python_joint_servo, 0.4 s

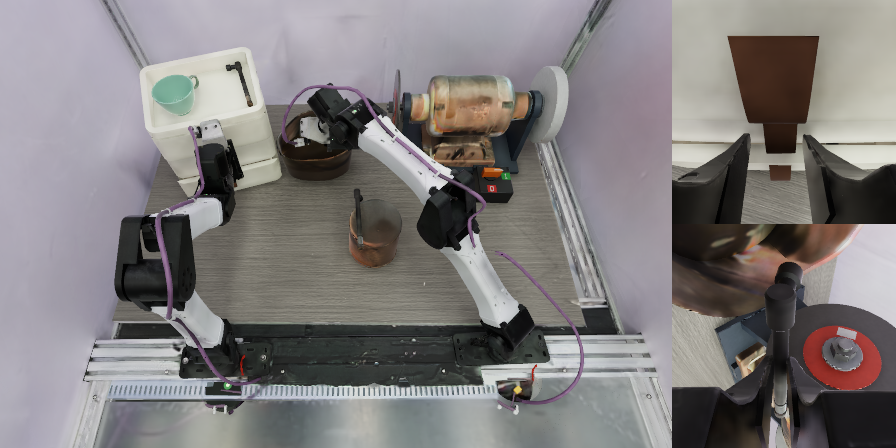R joints 39 141 146 -63 27 -53, 498 -32 164, 64 -7 -76, 76 -6 65, 11. L joints -2 96 48 27 -16 -5, 469 325 120, 91 22 -34, 23 -97 -1, 37. Camera -175 30 909, 49 2 -87, -4 -100 -4
right.servo_j([0.688, 2.469, 2.541, -1.102, 0.479, -0.933])
right.gripper.move(0.011)
left.servo_j([-0.041, 1.674, 0.840, 0.476, -0.273, -0.083])
left.gripper.move(0.037)

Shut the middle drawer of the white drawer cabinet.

right.servo_j([0.689, 2.469, 2.538, -1.098, 0.485, -0.933])
right.gripper.move(0.000)
left.servo_j([-0.039, 1.675, 0.841, 0.491, -0.270, -0.085])
left.gripper.move(0.038)
